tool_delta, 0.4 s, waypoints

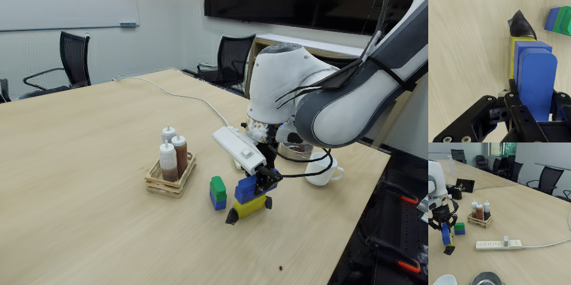R 124 409 386, 1 100 -1, -51 1 86, 31. Camera 505, 2 57 82, 100 -4 0

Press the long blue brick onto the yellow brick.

R499501511500500500469
